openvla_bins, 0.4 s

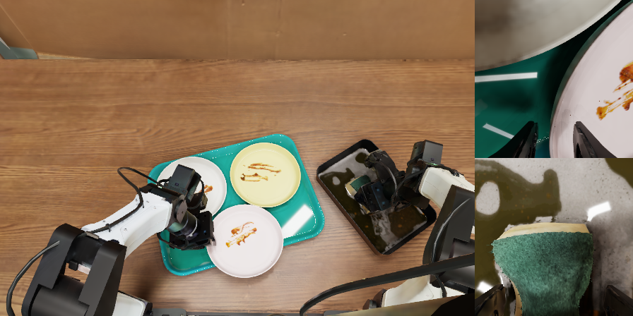R 337 89 948, -28 15 95, 89 -34 32, 66. L -72 201 882, 39 51 77, 92 -29 -27, 27. Camera 915, -1 -44 -90

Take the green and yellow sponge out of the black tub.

127 129 128 128 127 129 85 128 129 128 127 128 128 72
